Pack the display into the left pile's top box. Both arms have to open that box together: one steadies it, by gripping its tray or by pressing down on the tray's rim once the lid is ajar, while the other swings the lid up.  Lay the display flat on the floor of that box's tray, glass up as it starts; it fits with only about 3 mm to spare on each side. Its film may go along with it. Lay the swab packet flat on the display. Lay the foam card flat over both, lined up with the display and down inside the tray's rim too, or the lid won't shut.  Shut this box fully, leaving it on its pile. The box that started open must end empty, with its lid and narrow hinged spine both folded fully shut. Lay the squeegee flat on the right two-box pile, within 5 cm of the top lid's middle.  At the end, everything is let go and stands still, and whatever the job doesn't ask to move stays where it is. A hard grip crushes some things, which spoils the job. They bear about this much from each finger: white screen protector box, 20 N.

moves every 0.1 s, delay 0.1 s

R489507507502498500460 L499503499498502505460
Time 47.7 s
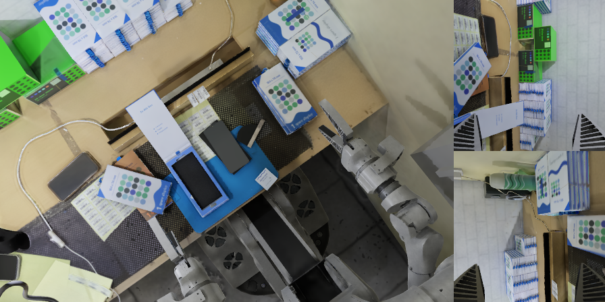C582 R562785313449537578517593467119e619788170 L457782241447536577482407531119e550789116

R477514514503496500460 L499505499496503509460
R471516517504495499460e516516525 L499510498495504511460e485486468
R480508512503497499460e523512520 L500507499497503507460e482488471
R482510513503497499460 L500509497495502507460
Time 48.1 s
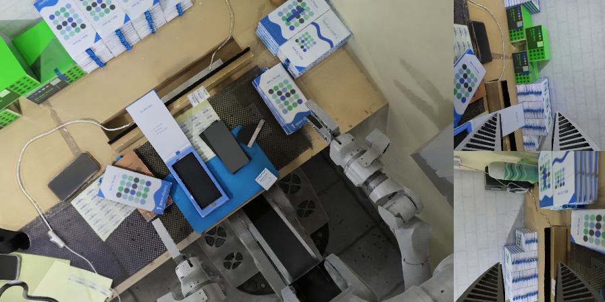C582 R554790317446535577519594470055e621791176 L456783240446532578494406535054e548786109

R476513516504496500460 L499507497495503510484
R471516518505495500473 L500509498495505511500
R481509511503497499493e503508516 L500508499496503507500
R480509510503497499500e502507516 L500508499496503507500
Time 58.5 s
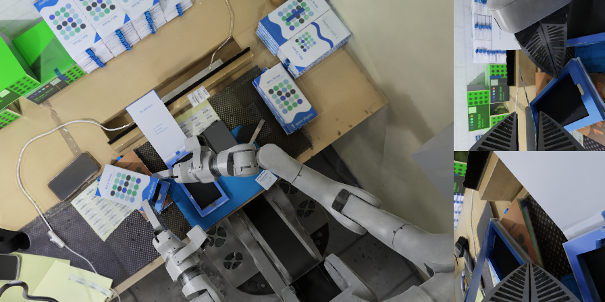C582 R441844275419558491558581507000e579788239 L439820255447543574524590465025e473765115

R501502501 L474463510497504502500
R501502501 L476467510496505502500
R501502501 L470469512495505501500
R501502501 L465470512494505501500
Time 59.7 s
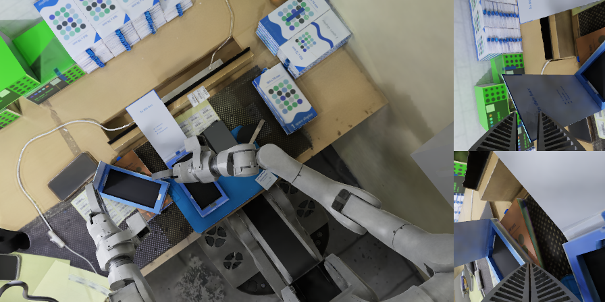C582 R441844275419558491558581507000e579788239 L408794266456554572518584449026e461745121

L490499504e498506506
L488496504498501500500e498508506
L491496503
L492496503
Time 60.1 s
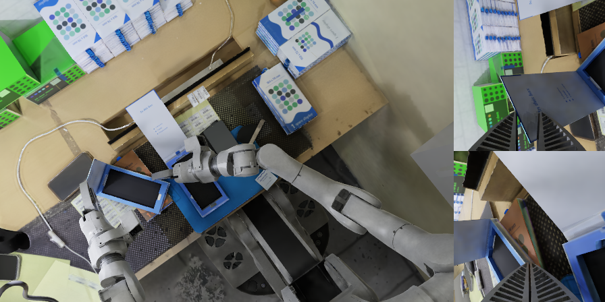C582 R441844275419558491558581507000e579788239 L404793267457556571519582446026e460745123

L493499502
L494499502499501500500
L494499502
L496500501e501509503
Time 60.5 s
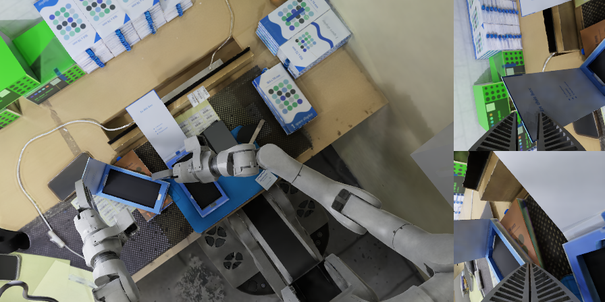C582 R441844275419558491558581507000e579788239 L402793268458556571518582446026e459745124

L497500501e501511503
L496499502499500500500
L495499501
L496498500
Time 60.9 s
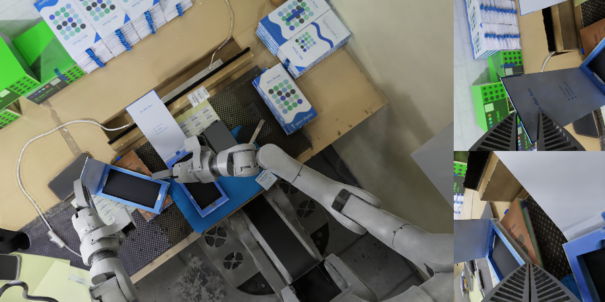C582 R441844275419558491558581507000e579788239 L401793268458557571519581445026e459747125

hold
hold
hold
hold
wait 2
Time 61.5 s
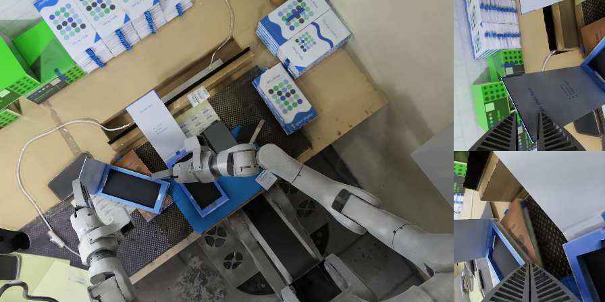C582 R441844275419558491558581507000e579788239 L400792268458557570518581445026e459747126

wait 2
R501498500
R501495500
R508483503 L510499500
R515472505 L519498499
R519469505 L525499498
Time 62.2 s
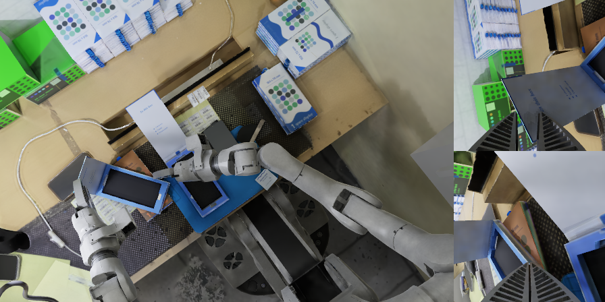C582 R444839277420559491559581507000e580789239 L402792268458557570518581445026e459747125

R512482502 L516501499
R513484507499503501500 L518504502499503500540
R520480514499507502500 L524504504497505501540e501503500
R514486510500506502500 L518503503497504501536
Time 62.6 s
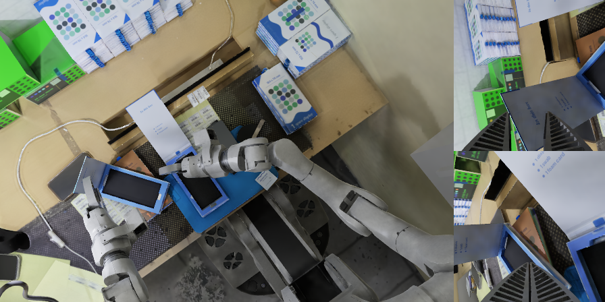C582 R450831280419558494558581506000e584791238 L410792268459558571516581443053e459747124

R512493509500509503500e521513486 L515503505496509502518
R515492516500514505500e526516476 L516504507493514504509
R519493520500517506500 L516507508491516505500
R519493519500518506500 L516506510491516505500e493493510
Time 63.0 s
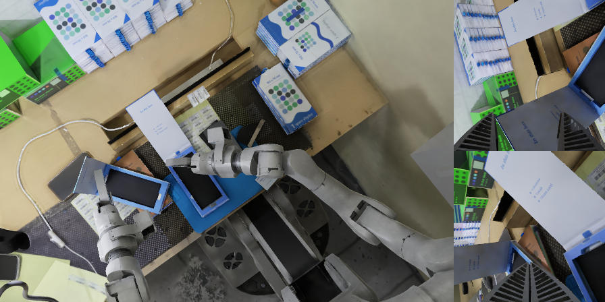C582 R456826286416554507554584498000e591796230 L417795270467562571504576435079e459745125

R517493518499518506500 L515504511492516505500e493498513
R517492518499517507500 L515503512492517505500
R517492518499516507500 L514502511492517506500
R517493518499517506500 L512499512493516506500
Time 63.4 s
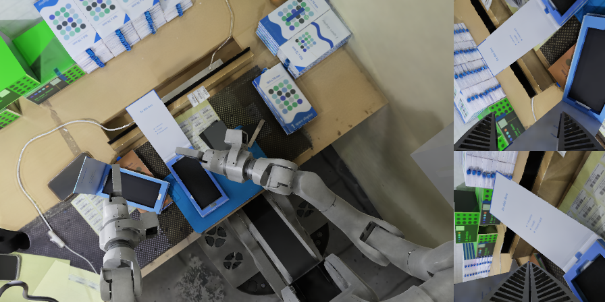C582 R463824295417547529545588486000e597799216 L424800274479570568482566427079e455742130

R517493517500517506500 L513499512493516506500e491501524
R517492516500516507500 L513498513492516506500e491502527
R518494516499516506500 L515500514492516505500
R511496508499509504500e508501492 L507493512497510504500e494496518
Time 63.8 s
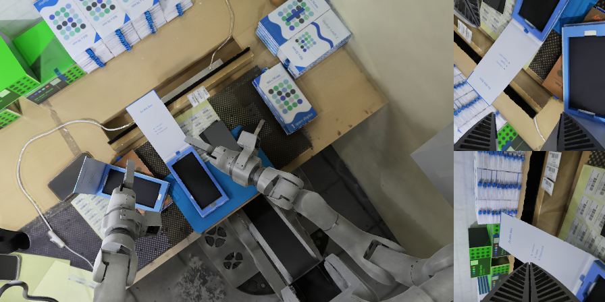C582 R471821303422541548534591477000e599799205 L431804277489578562460554426079e452742139

R510495508500509504500e508501494 L507494511497510504500
R509496510501507502500e507502500 L506499507497507502500e496499514
R513495511500509503500 L508498509496509503500
R510496509500506502500e506501499 L507501506497507502500e497499514
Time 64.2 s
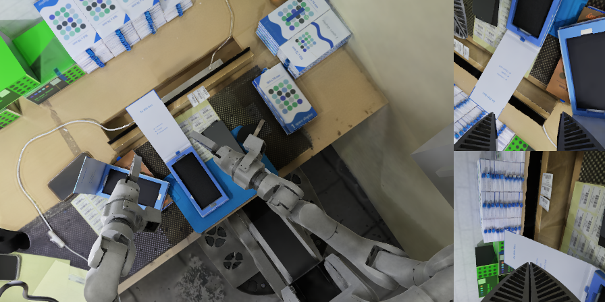C582 R475820307427538558527593474000e602799202 L434804279494581558449547429079e450741147

R504497502500503502500e508503506 L503496506500503501500e499499506
R510495509500506502500 L507501506497507503500
R522491519501511502500 L515506508493514504500
R528490521501512502500 L516502512492516505500
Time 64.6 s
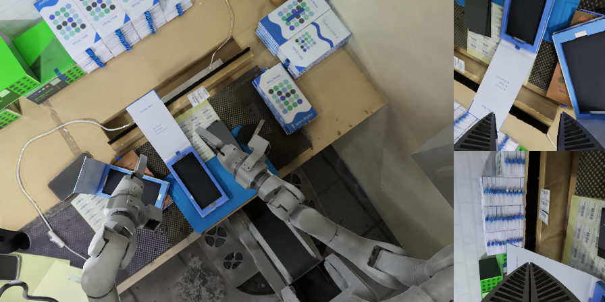C582 R480819311432536564523593472000e603799202 L437807280497584554440541432079e449740153

R518494511500507502500 L509496511496510503500e496485523
R520495512500505501500 L509496511497509503500e497482520
R528494518500507500500 L509497510495511504500
R526495515500506500500 L510496510496510503500
